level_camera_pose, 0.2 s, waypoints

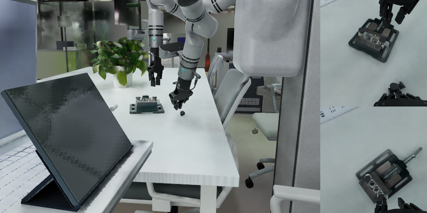R -18 167 1193, -1 100 0, 52 1 86, 31. L 65 236 1070, -16 88 46, 84 -13 53, 10. Camera 283, 0 22 98, 100 0 0
R496542548499600500552501586031 L516559517484588546584487553010

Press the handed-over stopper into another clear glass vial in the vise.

R498542546499600500556501583031 L518558518480579557587487548000
